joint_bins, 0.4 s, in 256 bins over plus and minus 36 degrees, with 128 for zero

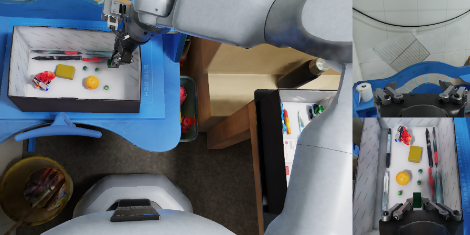R joints -141 -77 81 79 76 -28 -37, 484 58 100, -5 37 -93, 100 -2 -7, 17. L joints 100 -63 -74 -136 -40 34 22, 414 325 327, 93 -27 -26, -28 -96 0, 90. Camera 153 0 906, 21 -14 -97, -4 -99 13

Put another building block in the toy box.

174 159 120 171 136 123 117 0 128 128 128 128 128 128 128 255
